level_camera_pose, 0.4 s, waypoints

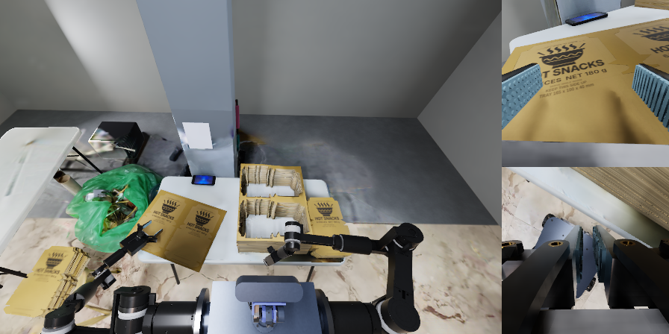R 121 1163 311, -17 98 12, 86 9 50, 10. L -540 1251 534, 48 34 81, 84 10 -54, 84. Camera 1305, 2 78 63, 100 -3 0
R530791328483598512586509550010 L365813383548534581584510446084

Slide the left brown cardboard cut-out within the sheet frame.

R528791329482598513586509550002 L363815384543534584588505453084
